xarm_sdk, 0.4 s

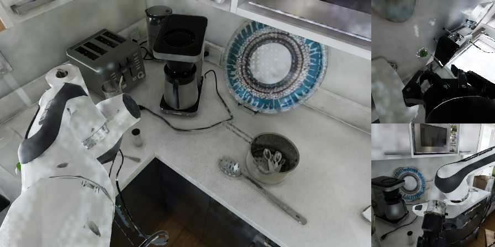R 411 416 224, -19 82 -54, -71 26 65, 62. Camera 119 -63 823, 62 12 -78, 18 -98 0
arm.set_servo_cartesian([410.9, 415.6, 223.6, 129.6, 32.4, -142.8])
arm.set_gripper_position(599)

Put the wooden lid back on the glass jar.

arm.set_servo_cartesian([389.7, 343.4, 187.7, 116.9, 28.7, -157.1])
arm.set_gripper_position(598)
